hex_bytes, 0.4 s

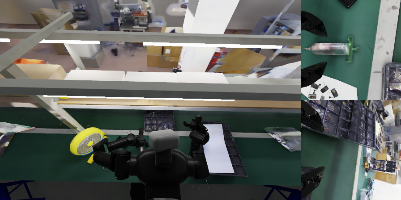R 417 1081 589, -21 59 78, 97 1 25, 92. L -62 1252 352, 1 100 0, 100 -1 9, 70. Camera 1307, 1 78 62, 100 -2 0

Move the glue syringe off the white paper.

8008008008008008000008087F68E980D8037FD3E3
